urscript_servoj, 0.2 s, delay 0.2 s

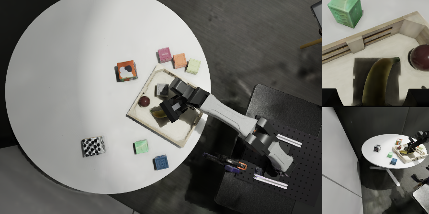R joints -14 141 113 -44 -38 -63, 526 -58 31, 39 54 -75, 81 -58 1, 29. Camera 551 -2 1073, 3 -4 -100, -93 -36 -1
servoj([-0.2509, 2.4560, 1.9787, -0.7721, -0.6675, -1.0951])
rq_move(155)

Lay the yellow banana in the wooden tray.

servoj([-0.2497, 2.4511, 1.9521, -0.7717, -0.6895, -1.1094])
rq_move(255)
